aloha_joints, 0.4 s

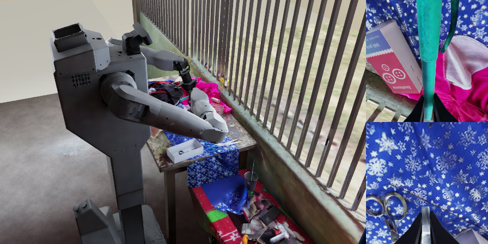R joints -64 -18 92 93 27 8 80, 467 120 245, 0 2 -100, 9 100 2, 9. L joints 46 73 -61 -111 -34 -27 59, 537 319 347, 29 -16 -94, -34 91 -26, 10. Camera -240 -1430 1437, 31 76 -56, 93 -38 0
[0.802, 1.270, -1.062, -1.944, -0.601, -0.468, 1.031, 0.11, -1.124, -0.309, 1.611, 1.615, 0.469, 0.136, 1.400, 0.10]

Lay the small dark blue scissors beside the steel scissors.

[0.802, 1.270, -1.062, -1.944, -0.601, -0.468, 1.031, 0.00, -1.092, -0.293, 1.629, 1.572, 0.507, 0.156, 1.373, 0.00]
